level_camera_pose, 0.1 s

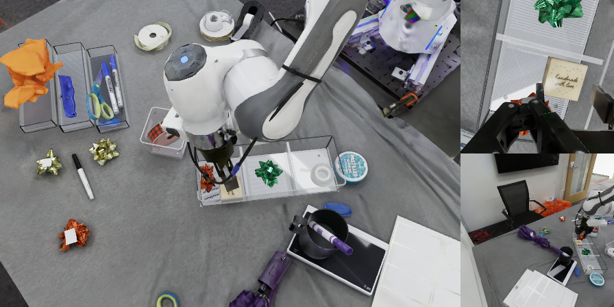R -4 789 342, 18 98 -10, 32 -16 -93, 55. Camera 863, 0 89 45, 100 0 0
R499697336518598490532484407055

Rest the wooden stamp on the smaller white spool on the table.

R502695337511599493555488417067
